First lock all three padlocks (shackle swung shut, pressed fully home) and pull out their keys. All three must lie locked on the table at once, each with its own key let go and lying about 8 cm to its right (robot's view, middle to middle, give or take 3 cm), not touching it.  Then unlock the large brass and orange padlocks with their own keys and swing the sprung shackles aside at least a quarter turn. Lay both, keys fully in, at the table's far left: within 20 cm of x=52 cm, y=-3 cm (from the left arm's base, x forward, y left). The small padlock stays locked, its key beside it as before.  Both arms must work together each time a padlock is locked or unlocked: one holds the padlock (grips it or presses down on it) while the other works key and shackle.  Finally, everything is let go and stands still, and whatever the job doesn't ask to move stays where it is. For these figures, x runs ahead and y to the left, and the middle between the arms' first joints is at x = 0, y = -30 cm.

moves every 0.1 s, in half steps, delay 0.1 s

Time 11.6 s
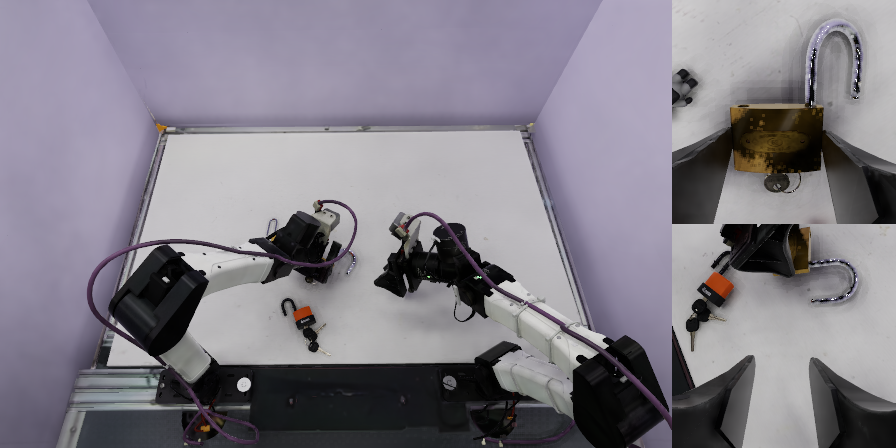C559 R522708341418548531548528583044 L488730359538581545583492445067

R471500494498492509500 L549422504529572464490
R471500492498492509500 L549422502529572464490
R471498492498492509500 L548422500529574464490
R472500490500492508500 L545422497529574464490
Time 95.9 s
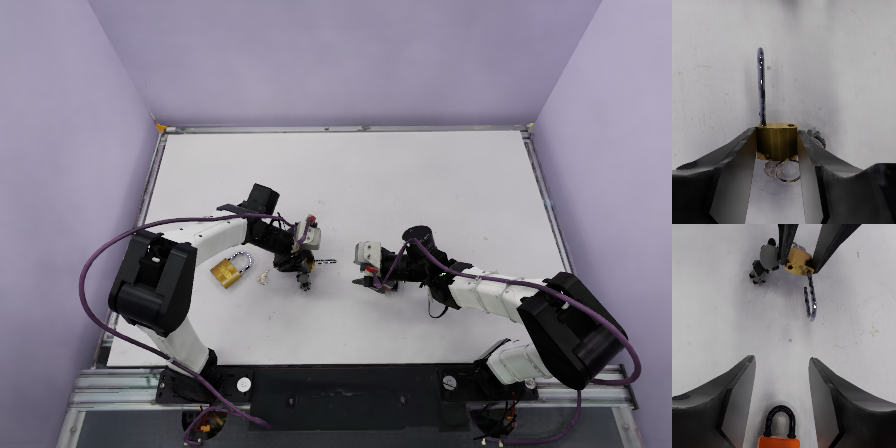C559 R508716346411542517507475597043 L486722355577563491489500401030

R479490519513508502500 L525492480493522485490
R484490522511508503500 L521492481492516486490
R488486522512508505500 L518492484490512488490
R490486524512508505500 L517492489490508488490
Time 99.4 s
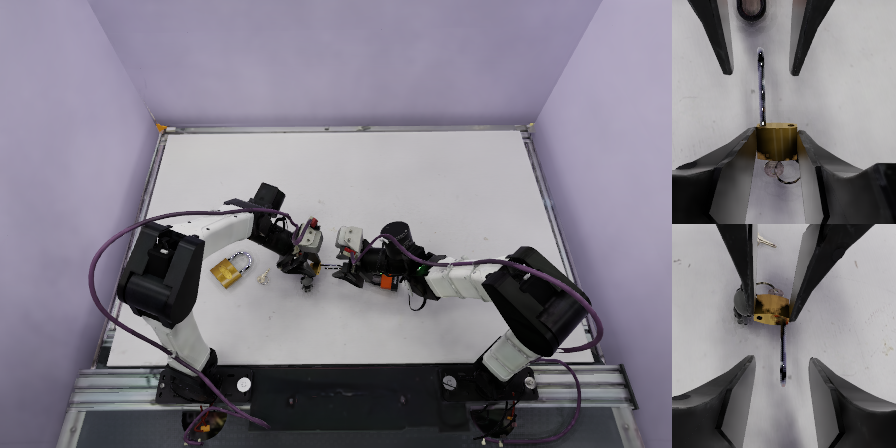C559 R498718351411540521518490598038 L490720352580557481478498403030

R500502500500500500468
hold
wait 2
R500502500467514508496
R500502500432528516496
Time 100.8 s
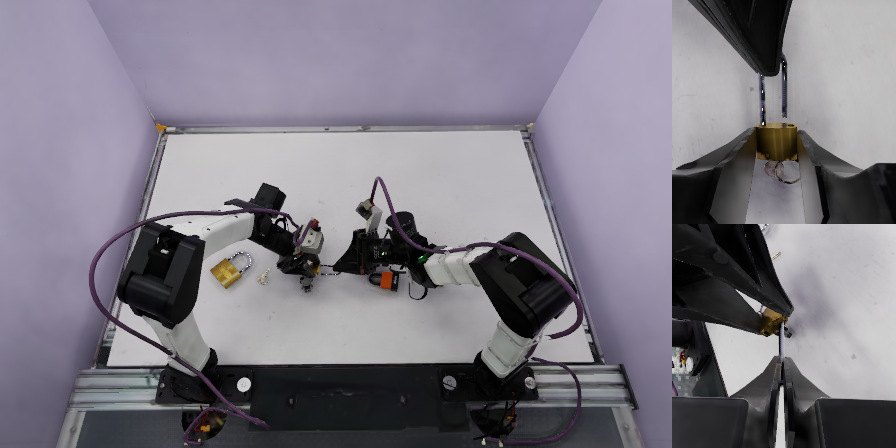C559 R498719351411539521545576547004 L490721351579559481477498403030

R498492494407538524496 L504496499
R498492494443524517496 L504496499
R500490494472512511496 L502496501
R500490494488504508496 L502496501
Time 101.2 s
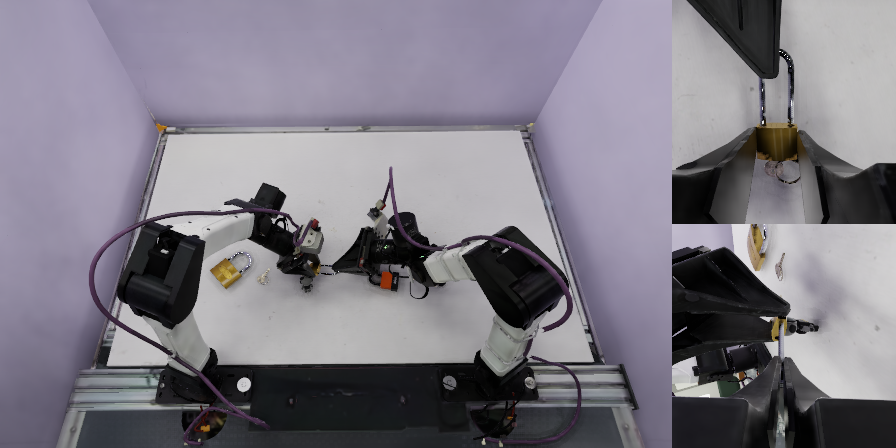C559 R497719351411540521541591501004 L490721351579559481477498403030

R498490494495502506496 L502496499
R498490494 L504498499
R498492494 L504498499
R498492494
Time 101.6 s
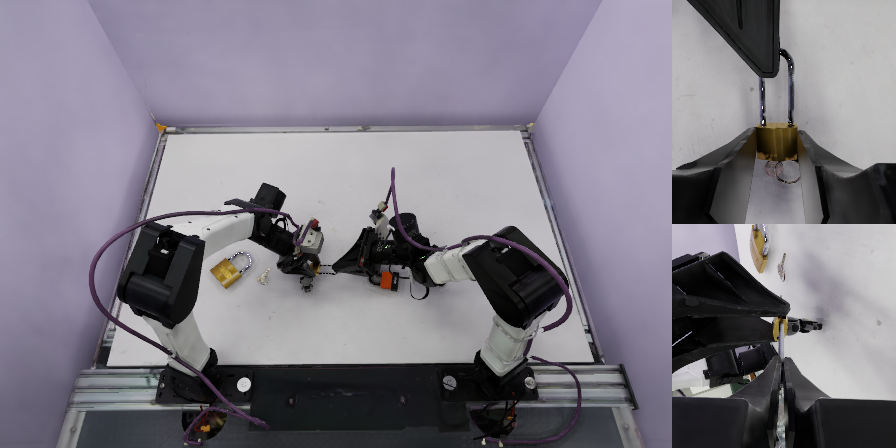C559 R497719351411540521540592495004 L490721351579559481477498403030

R498492494
R498492494
R498494494
R498494494
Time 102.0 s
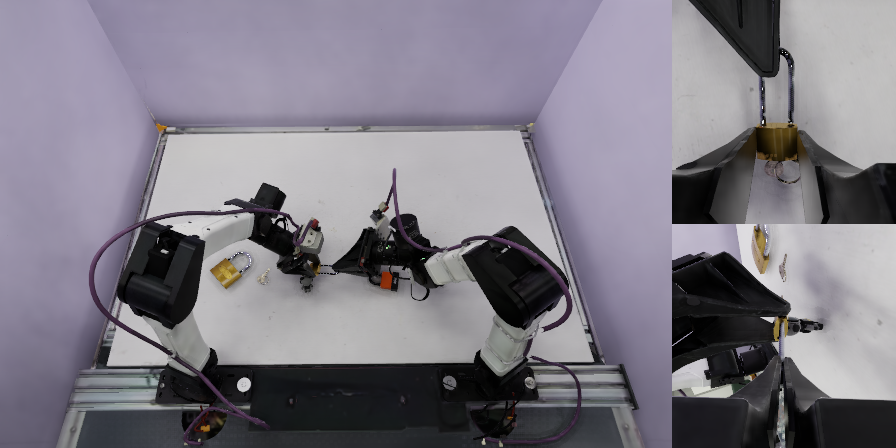C559 R498719351411539522539592495004 L490721351579559481477498403030

R493498498 L506498498
R490504503502500499496 L510496497
R485506505504498499496 L513494496
R480508504 L518492497
R476510505 L520490496
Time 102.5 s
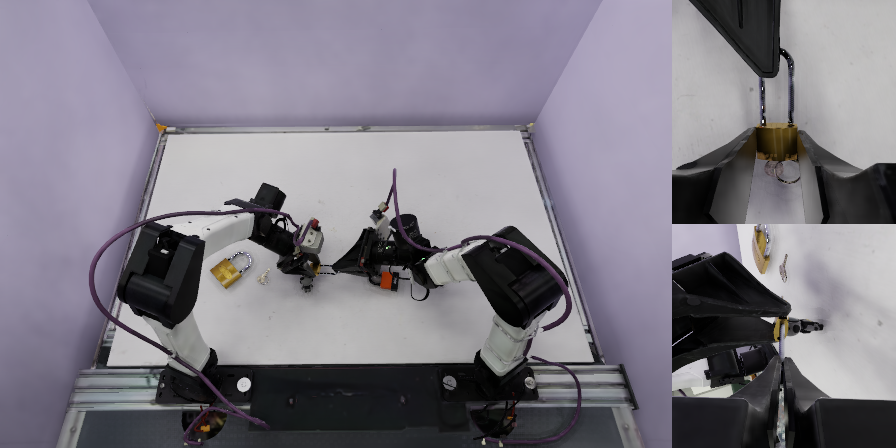C559 R497719351411539522539592496004 L490721351579559480478497403030

R475510507 L522490496
R477508507499500498496 L524488497
R477506507495502497496 L524486497505504496490
R476506505493502498496 L526486496507504496490
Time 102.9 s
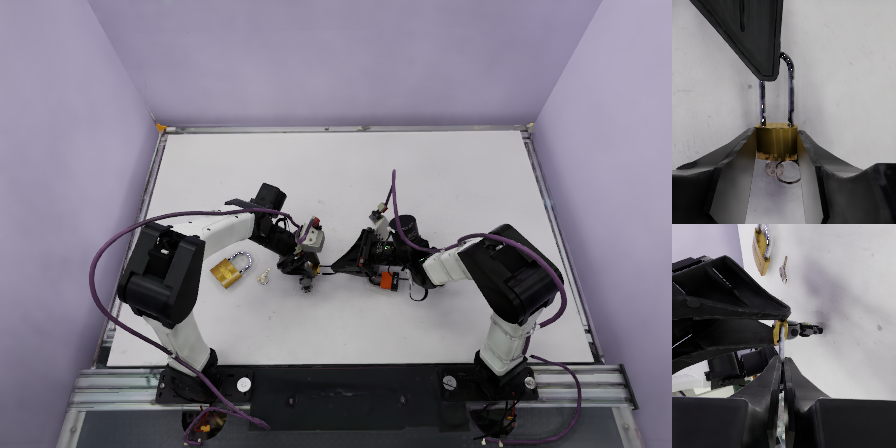C559 R497720351410538522538592495005 L490721351578560481480495402030

R476504505491504498496 L528484496507506496490
R476504505490504501496 L528484496507506494490
R476504505490504501496 L528484496508506493490
R476504505490504501496 L528482496508506493490
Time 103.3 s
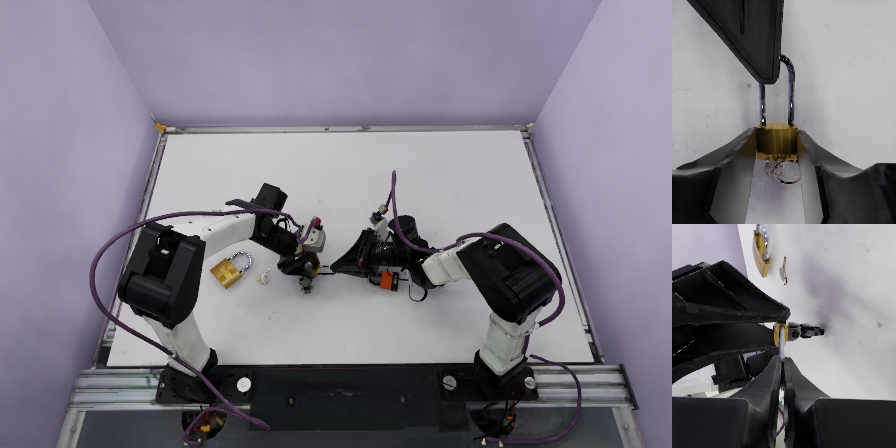C559 R496720351411539522537592489004 L490722351577561481481494402030

R477500507490504501496 L529482498508506491490
R477500507490504501496 L529480498510506491490
R477500507488504502496 L530480497510508491490
R477500507486506502496 L530480497512508490490
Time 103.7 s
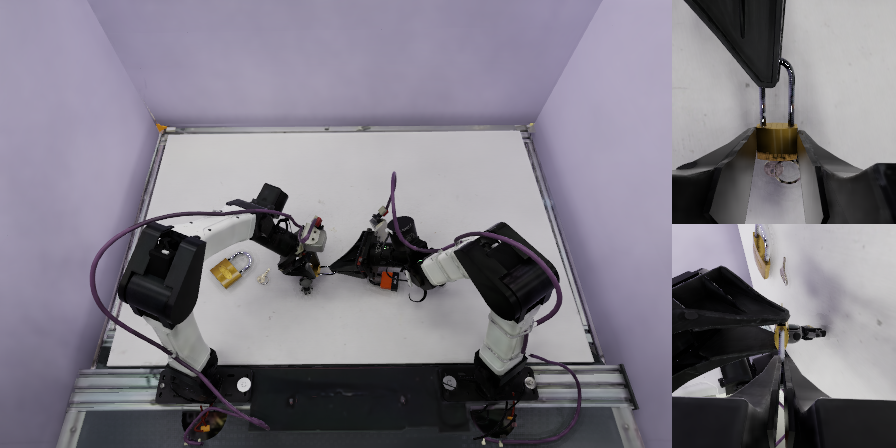C559 R496721351411539522536592483004 L490722351577561481482492402030

R475500506485506505496 L532478497512510490490
R473500506494502502496 L534476496514510490490
R471502507502500499496 L539476497514510490490
R469502507510496497496 L543474496513512488490
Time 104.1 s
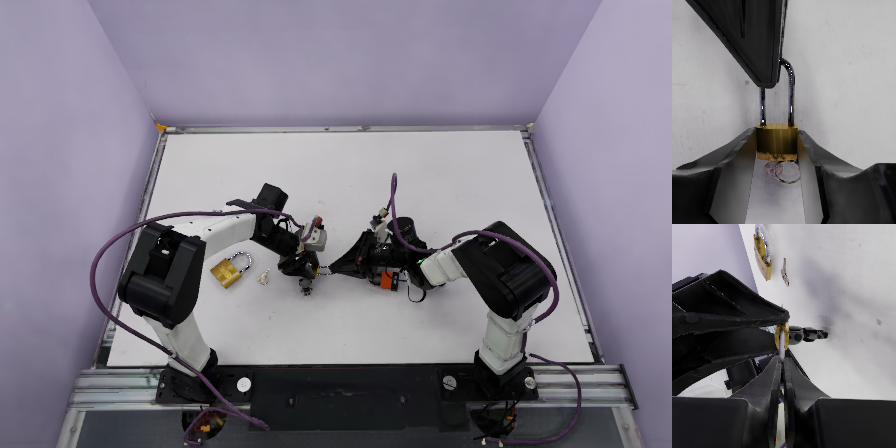C559 R496721351411539522535591479005 L489722351576562481483491402030

R469502507515494495496 L544472495513512488490
R469500507521492494496 L544470495514512485490
R469498507525490493496 L544468495514512483490
R471496507521492494496 L546466494513512481490
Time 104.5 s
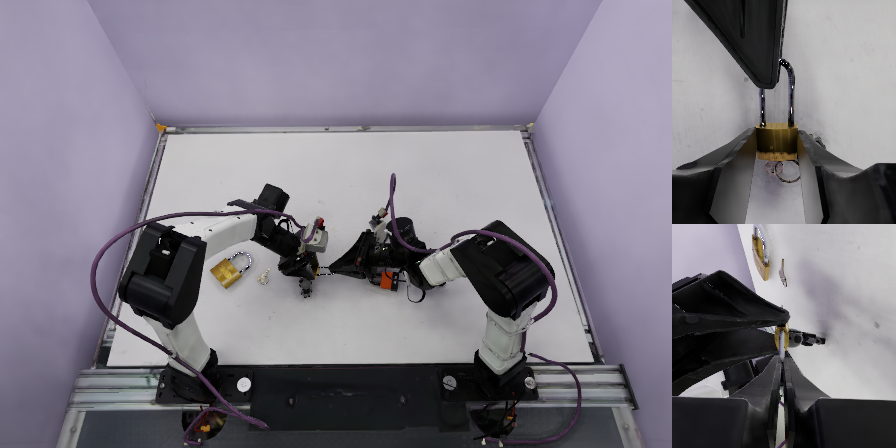C559 R495722351411539522536592482005 L489723351575564482484491402030

R471496507513494496496 L546466494513512481490
R480492504510496497496 L537468497513512481490
R490488501508496498496 L529472500513514481490
R490488501508496498496 L529472500513514481490
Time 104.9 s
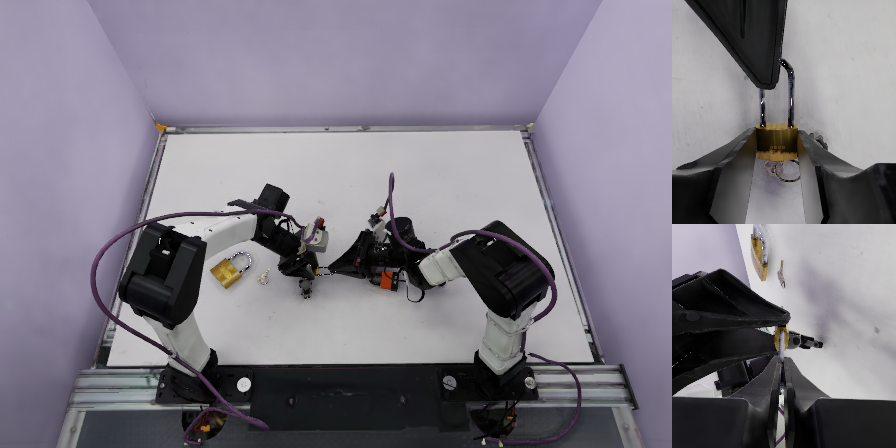C559 R495722351411539522537592485004 L489723351574564482484491402030

R496486499508496498496 L523474499513514480490
R501484498508496498496 L519478501513514480490
R507482496508496498496 L513480502513514481490
R507484496506496498496 L511482503511512482490
R512484492506496498496 L507486502510512484490
R516486491503496497496 L499492502511510486490
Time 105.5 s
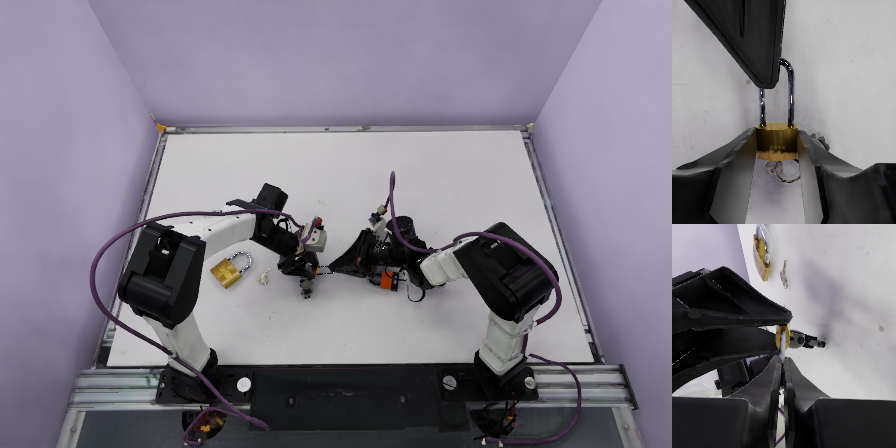C559 R495720352411539523537592487005 L489722351576562482482493402030

R518488490503496497496 L499494502509510489490
R515492493503494497496 L498496501508508491490
R513496494501494498496 L496500501507506496490
R511498495501494498496 L494502502508506498490
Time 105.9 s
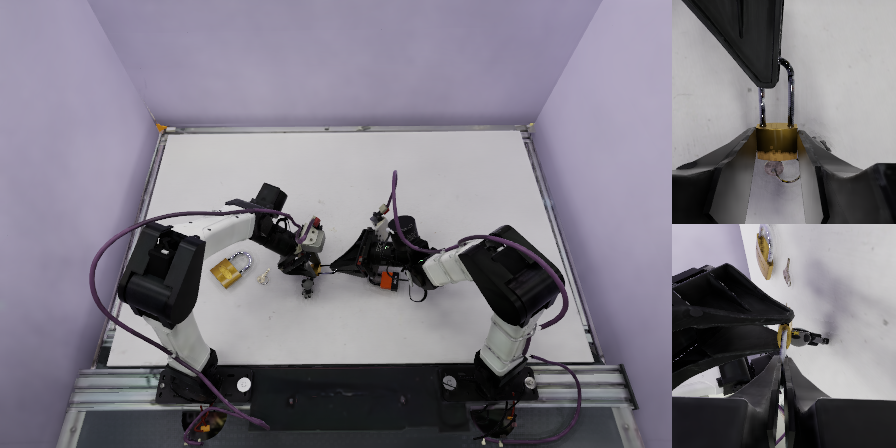C559 R496719351411539524537592487005 L490721351578559481479495402030

R511498495501494498496 L494502502506506498490
R511498495501494498496 L494502502506506498490
R508500493501494498496 L494502502506504498490
R505502490499494498496 L494504500
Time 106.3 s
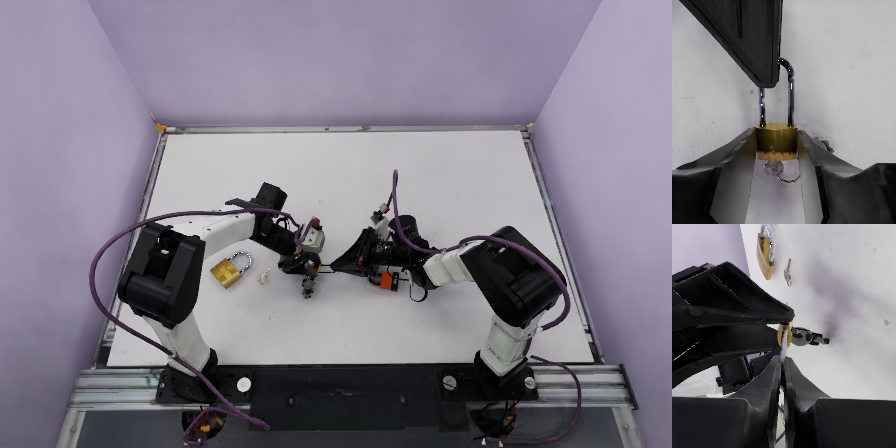C559 R497718351411539524537592489005 L491720351579558480478498403030

R503506491498494499496 L491506498
R503506491 L491508498
R502506491 L491508498
R502508493 L491510498497496505490
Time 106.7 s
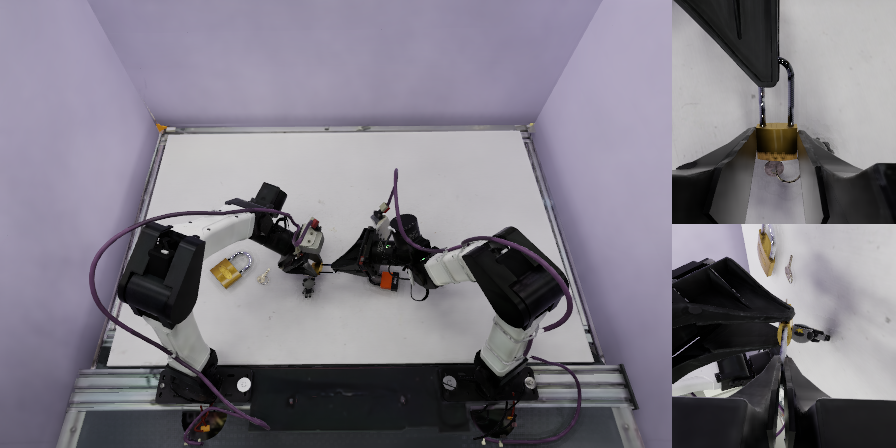C559 R497718351410538523537592490005 L491720351580557480475500403030

R503508495 L490510501497496505490
R501508496 L490510501497496505490
R501506496 L490510501498496507490
R499502498499500498496 L496506499499498502490
R500500500500500500496 L500500500500500500490
L500500500500500500518
L500500500500500500518
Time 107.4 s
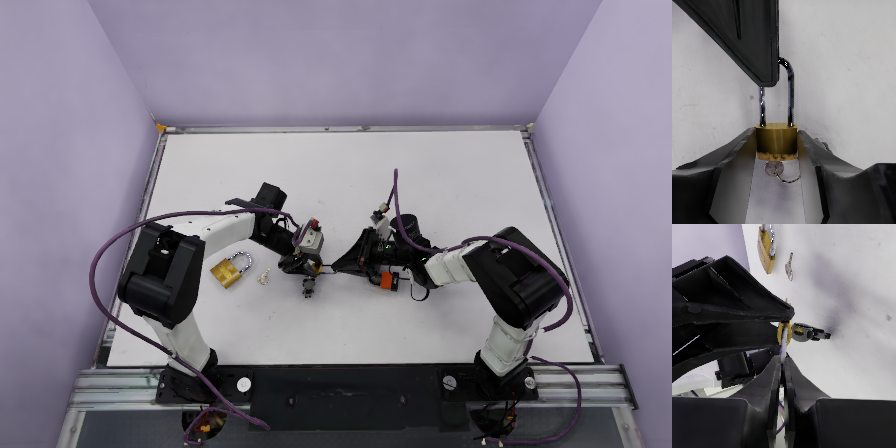C559 R497718350410538522537592490005 L491720351580556479475499403030

L500500500500500500517
R499498511502506499496 L503502497
R498498513502508499496 L505502494
R498496513502508499496 L505502494
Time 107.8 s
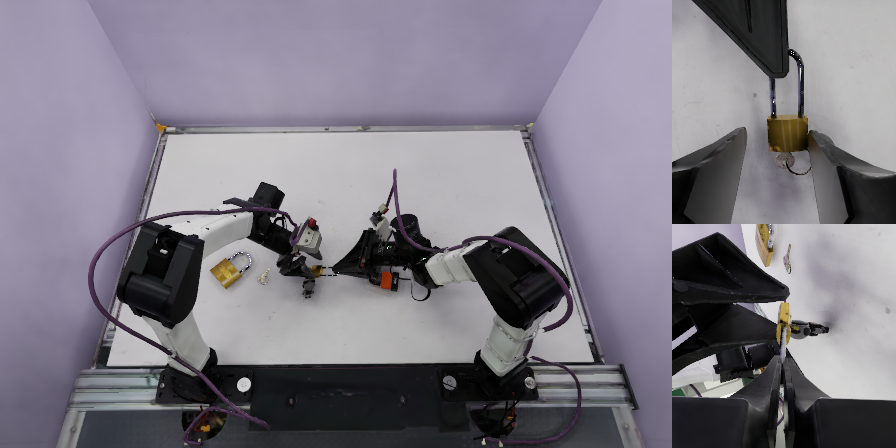C559 R497718349410539519537592490005 L490719352581556480475501403047

R498496513502508499496 L505502494
R498496513502508499496 L495496497
R500496513502508501496 L485492500
R499496511502506501496 L478486502
R498496507 L470480505
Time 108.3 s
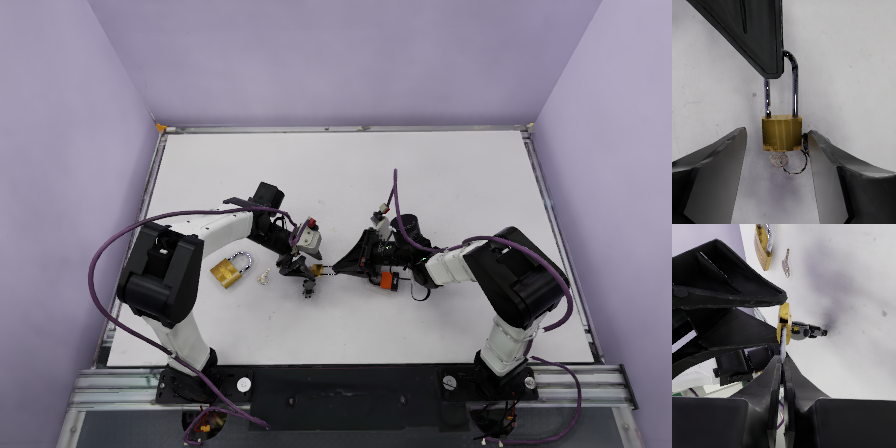C559 R498718350410539521538592490005 L490719352581556480475501403047

R497496505536488494496 L470488505498500499500
R498496501566472484496 L475498501494500495500
R498496501595460476496 L479508500493502492500
R498496499610452471496 L484512501492502488500
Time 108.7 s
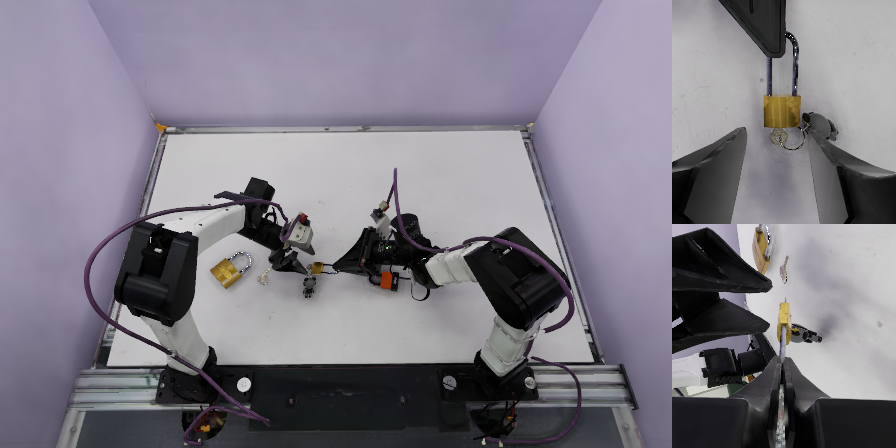C559 R498718351411539523541591504005 L486718354581556481476502403047

R496498501618448469496 L484510503493502485500
R497502505621446466496 L486506502493502483500
R498504507617450467496 L489502503495502483500
R497500509612452469496 L490502503495502483500
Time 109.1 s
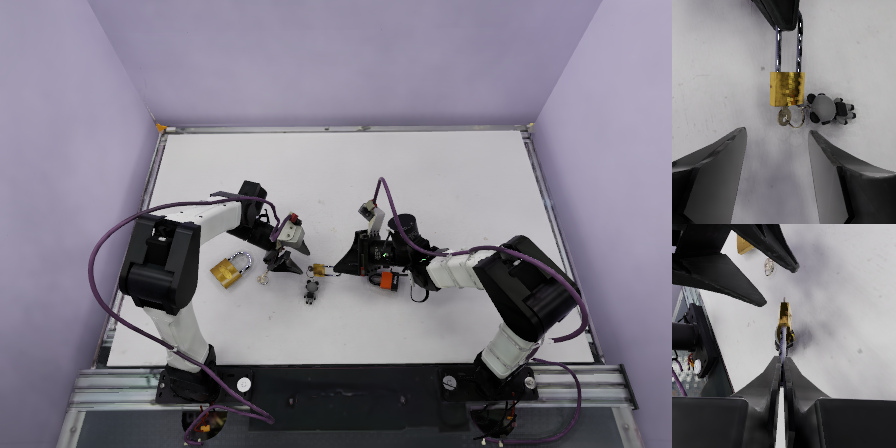C559 R498718350411539523545570556004 L482721356584551481476502403047

R497498511594460474496 L494500500495502485500
R499500511591462475496 L494498500494502487500
R500502508589462476496 L492498500494502487500
R500504506583464477496 L492498500494500487500
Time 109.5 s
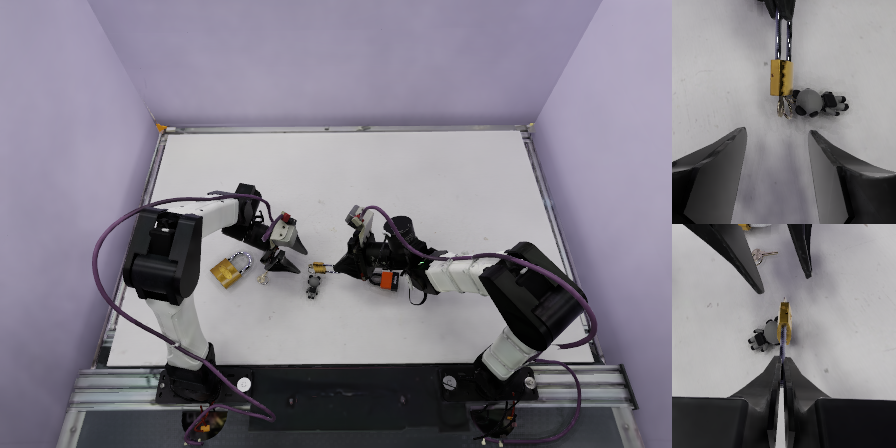C559 R498718351411539523537532587004 L481722357586547480476503403047

R501504502561474482496 L494496495493500490500
R504508501538484487496 L498494492493500492500
R506510498521490492496 L502492491492500494500
R504508499511494495496 L502492491493500496500
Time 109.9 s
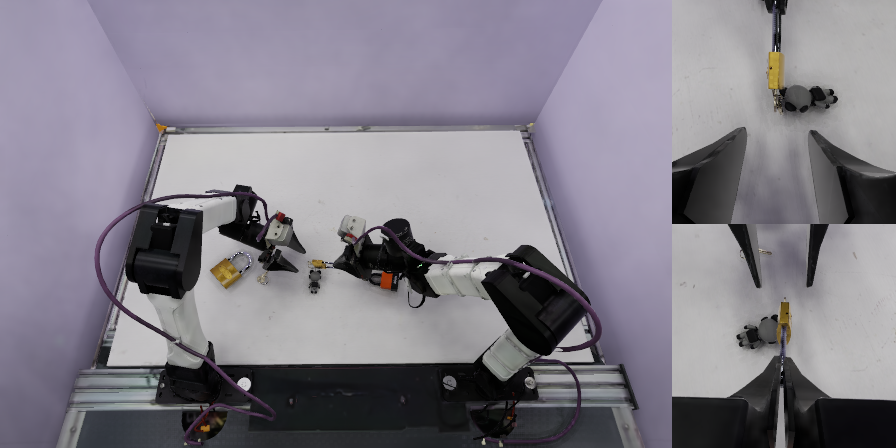C559 R497717352411539524527505596004 L480723358588544480476504403047

R503508497507494496496 L502492493493500496500
R503508495505496496496 L502494493493500498500
R503508495 L500494494493498498500
R503508495 L500498494
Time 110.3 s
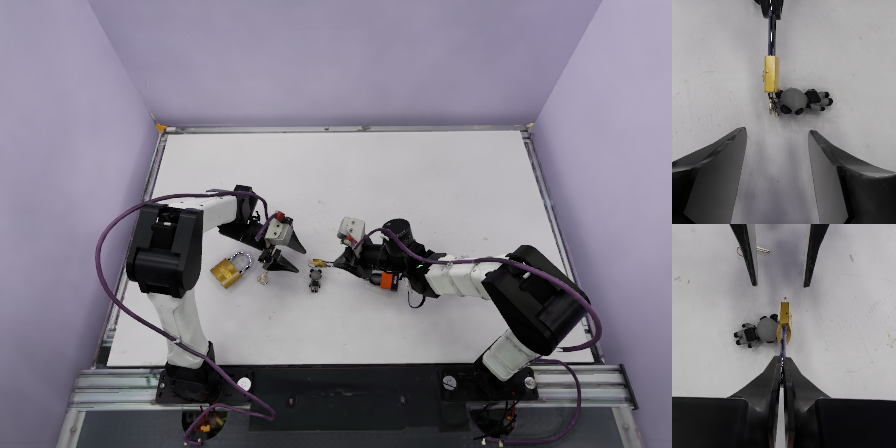C559 R498717352411539524526500597004 L480722357588542479475503403047

R501504496 L499498496
hold
hold
hold
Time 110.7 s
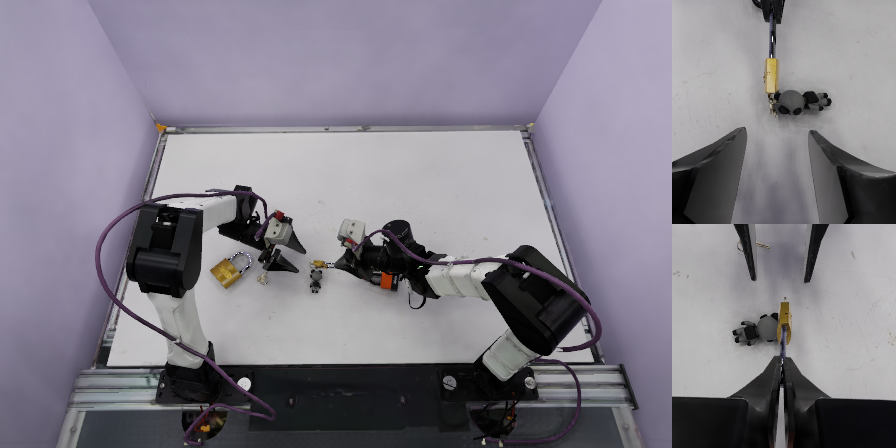C559 R498718352411540523525499597004 L480722357588541479476502403047

hold
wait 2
L510504499500500500480
L518508499500500500480
L523508501500500500485
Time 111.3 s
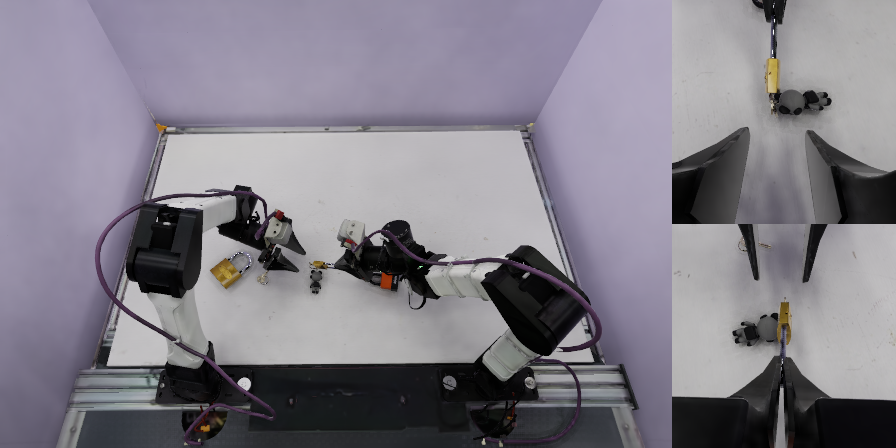C559 R498718351411540523525499597004 L480722357589541479477500403035

L526508503
L528506502
L525508501506502498500
L525508499506502498500
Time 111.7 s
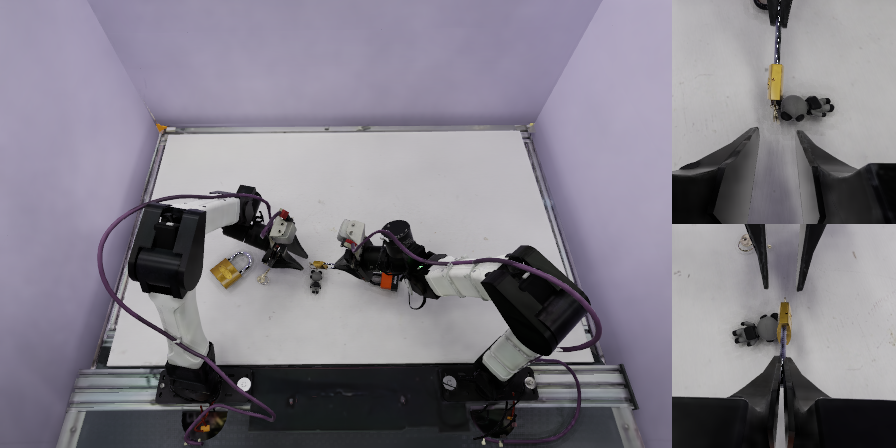C559 R498718351411540523525499597004 L482723357588542479477498403027

L525506499506502498500
L521502502508502498500
L516498504508502498500
L512496505508502498500
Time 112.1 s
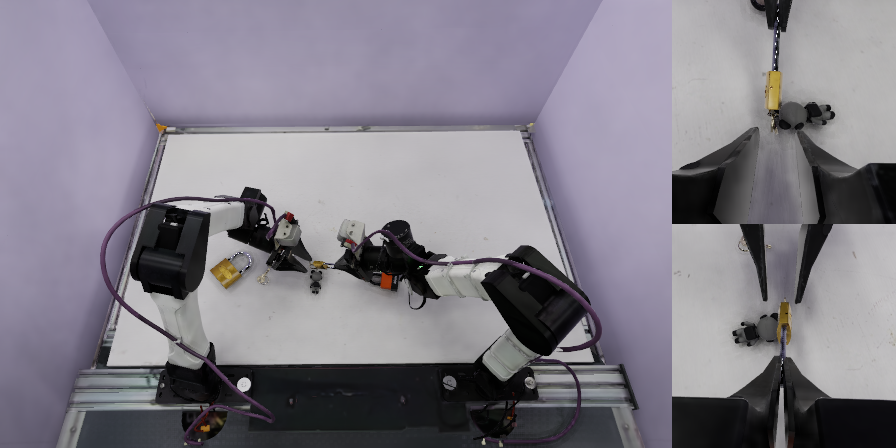C559 R498718351411540523525499597004 L484725356588542478477497403027

L509494503508502498500
L509494502508502498500
L509494502508504498500
L509494502508502498500
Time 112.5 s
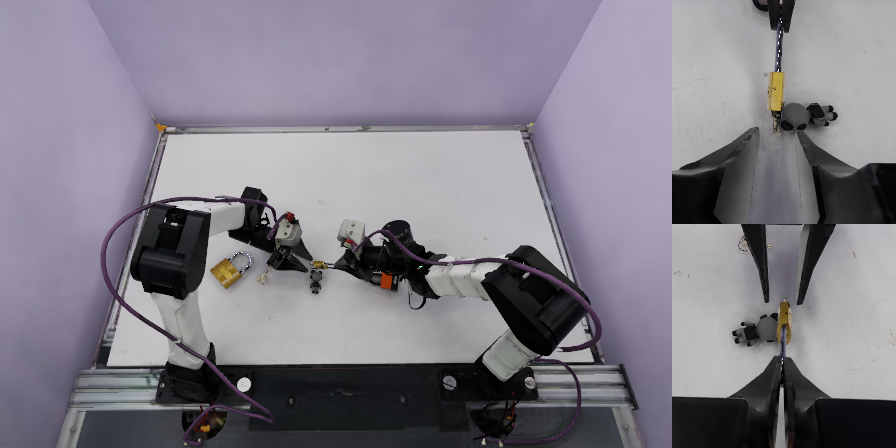C559 R498718351411540523525499597004 L485725357588542479478497403027

L507494502508502498500
L503494503506502498500
L501494502
hold
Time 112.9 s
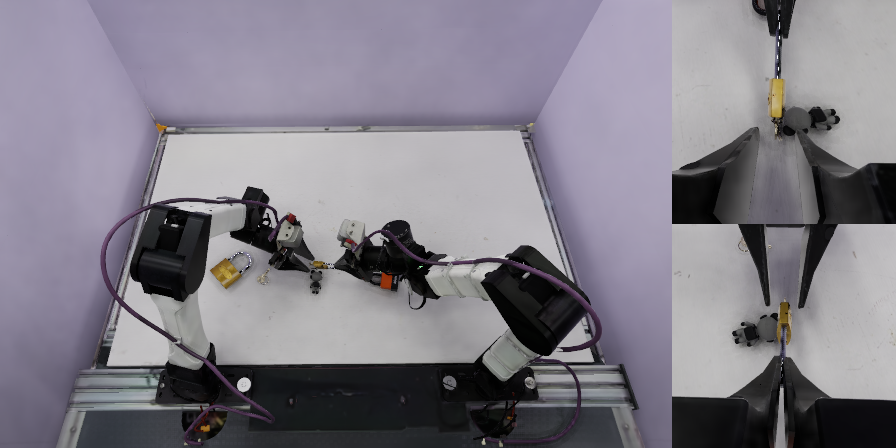C559 R498718351411540523525500597004 L486725357588542479477500403027

hold
hold
L499498502500500500474
L501498502502500499474
L501498502502500499483
